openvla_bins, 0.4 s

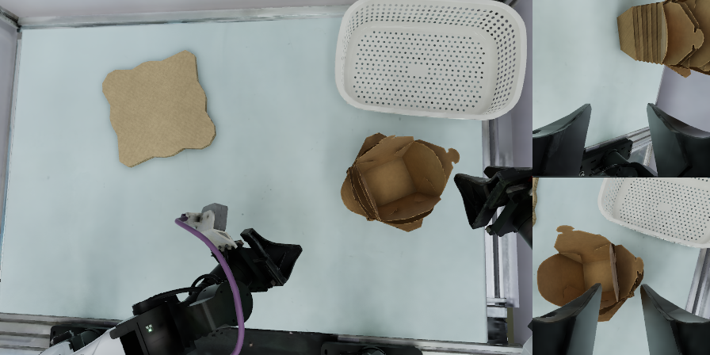R 288 -3 527, -25 -73 64, 97 -24 10, 42. L 25 126 672, 56 -54 63, 61 -25 -75, 60. Camera 872, -13 -10 -99

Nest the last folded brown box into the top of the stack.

137 149 118 131 130 133 145 128 129 128 128 128 129 175
